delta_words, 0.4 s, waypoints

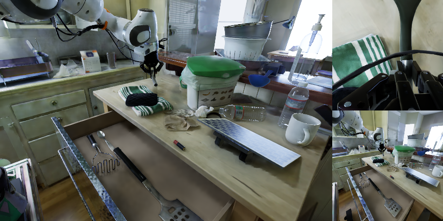R -71 282 968, 4 94 33, 98 -10 15, 18. Camera 389, 1 46 89, 100 -2 0

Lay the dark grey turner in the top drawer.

R right 24 up 4 near 175 ccw 11 tipleft 4 close 17
